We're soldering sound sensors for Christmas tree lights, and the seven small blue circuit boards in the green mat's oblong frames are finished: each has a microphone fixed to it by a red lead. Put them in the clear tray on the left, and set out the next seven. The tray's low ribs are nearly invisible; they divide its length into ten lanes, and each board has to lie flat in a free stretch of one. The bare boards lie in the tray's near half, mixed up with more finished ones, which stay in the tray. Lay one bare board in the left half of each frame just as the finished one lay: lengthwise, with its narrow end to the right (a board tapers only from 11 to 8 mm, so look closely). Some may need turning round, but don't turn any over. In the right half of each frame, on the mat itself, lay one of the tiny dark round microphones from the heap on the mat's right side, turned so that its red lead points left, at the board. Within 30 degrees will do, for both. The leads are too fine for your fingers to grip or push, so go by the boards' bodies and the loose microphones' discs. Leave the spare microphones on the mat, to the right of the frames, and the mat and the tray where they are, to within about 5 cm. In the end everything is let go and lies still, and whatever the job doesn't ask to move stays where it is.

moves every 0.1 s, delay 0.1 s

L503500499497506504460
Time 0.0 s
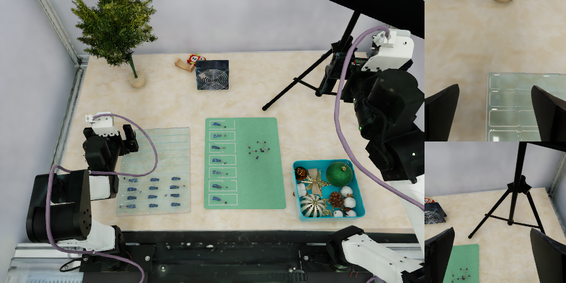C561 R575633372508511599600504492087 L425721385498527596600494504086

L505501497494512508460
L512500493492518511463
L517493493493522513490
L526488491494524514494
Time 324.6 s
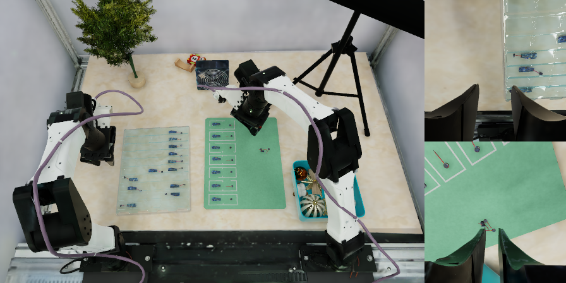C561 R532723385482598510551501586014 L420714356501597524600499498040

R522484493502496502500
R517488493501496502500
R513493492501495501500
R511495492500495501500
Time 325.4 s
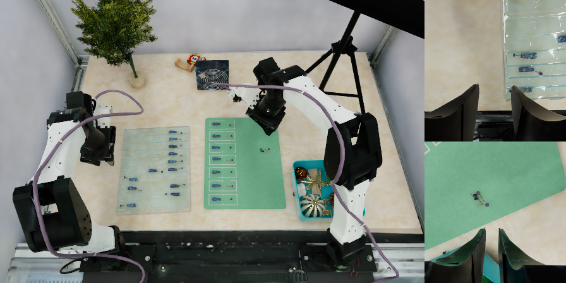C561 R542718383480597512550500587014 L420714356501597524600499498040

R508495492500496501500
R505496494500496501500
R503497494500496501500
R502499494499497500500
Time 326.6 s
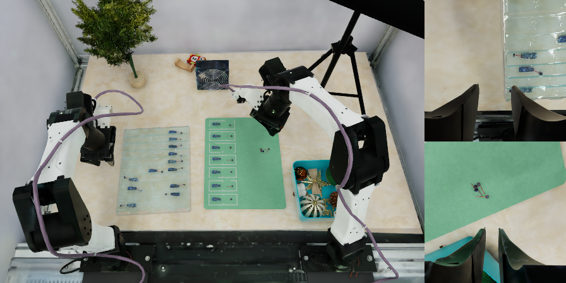C561 R544716381478597512547500588014 L420714356501597524600499498040

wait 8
R500501500505478497500
R500501500510455494500
R499500500515435492500
R497495503520424492500
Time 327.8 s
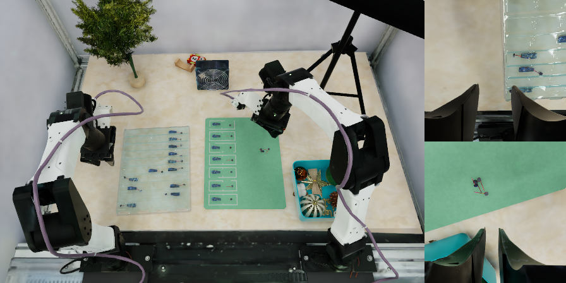C561 R546718380480598508529498596014 L420714356501597524600499498040

R481494514518433494500
R468497524515445495500
R470499524510465497500
R466505527507474497500
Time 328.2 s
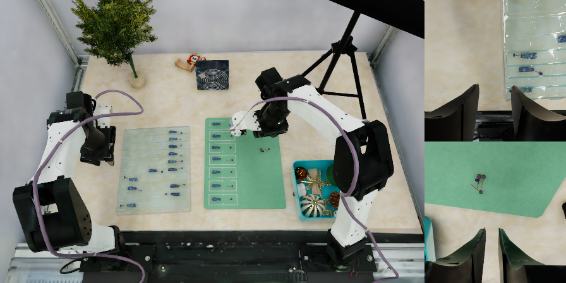C561 R542718381479597507471486595014 L420714356501597524600499498040

R466509527505480496500
R459510530505481495500
R466509523504485495500
R468510519503485495500
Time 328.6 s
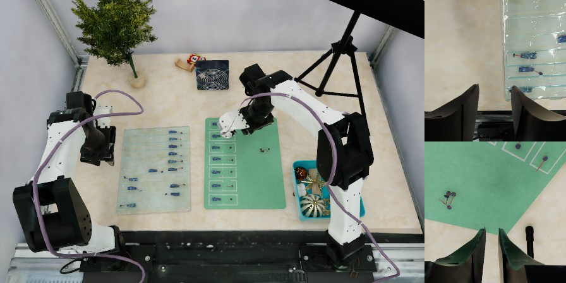C561 R532720388479597507452483586014 L420714356501597524600499498040

R469509520502485494500
R464509525503484494500
R469510519502486495500
R474512512501485494500
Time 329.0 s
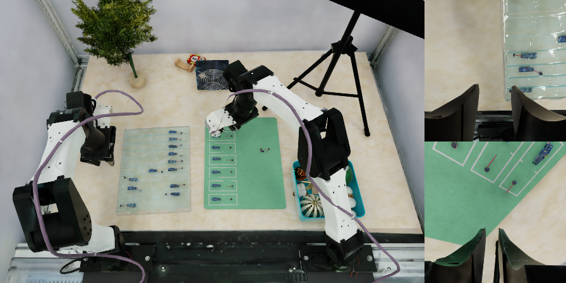C561 R521723396480598507441482579014 L420714356501597524600499498040

R479510509501485493500
R478506513502484494500
R481508509501486494500
R489512502500490494500
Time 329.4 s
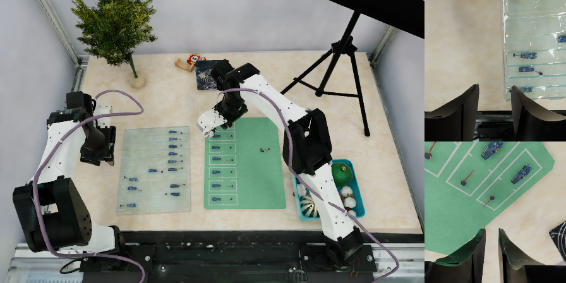C561 R514725400482598506431483570014 L420714356501597524600499498040

R497514498500494495500
R500514497500496496500
R499516498500497497500
R498513500501498498500
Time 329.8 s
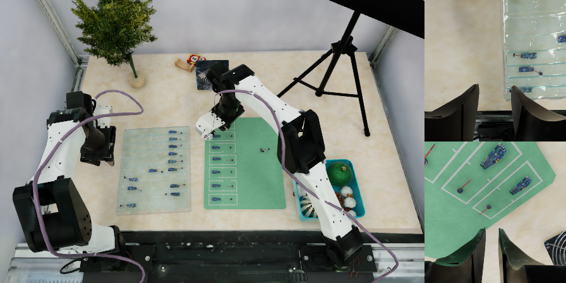C561 R513729399484599504427486567014 L420714356501597524600499498040

R497512503502498498500
R497512502502498498500
R497510502502498498500
R497509501502498498500
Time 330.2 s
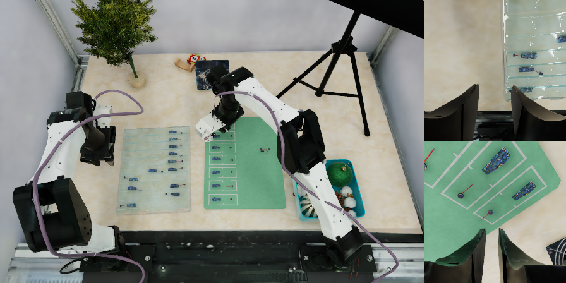C561 R513731399484599503427486566014 L420714356501597524600499498040

R497506502502498498500
R497505502
R497504501
R497504501
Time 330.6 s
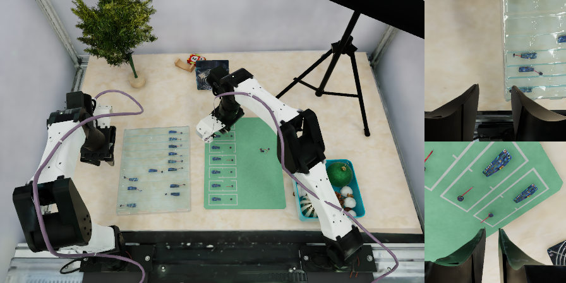C561 R513732400485599504426486566014 L420714356501597524600499498040

R498504501
R498504500
R499505499
R500505499
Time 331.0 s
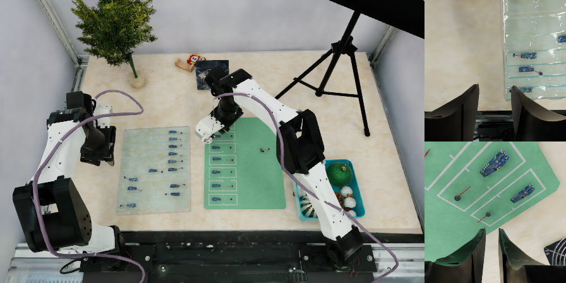C561 R512732400486599506425485565014 L420714356501597524600499498040

R501505499
R501504499
R501503499
hold
